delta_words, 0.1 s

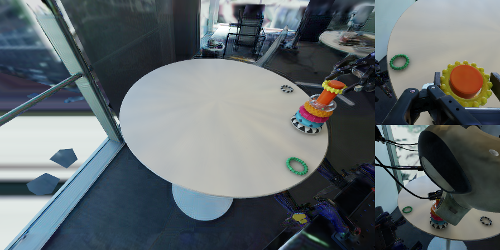R 483 277 444, -81 57 -15, -18 1 98, 68. Camera 462, 0 72 69, 100 0 0

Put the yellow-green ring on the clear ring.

R left 2 down 37 near 1 tipaway 0 close 12
